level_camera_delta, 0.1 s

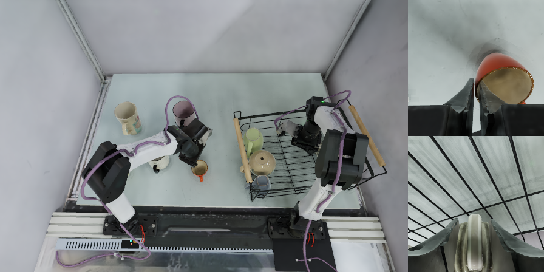R 407 910 471, 3 100 -1, 34 0 94, 34. L -68 912 411, 22 95 22, 86 -8 -51, 4. Camera 966, -3 86 51, 100 3 0

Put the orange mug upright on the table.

R500500500500500500466 L500502500499500500528
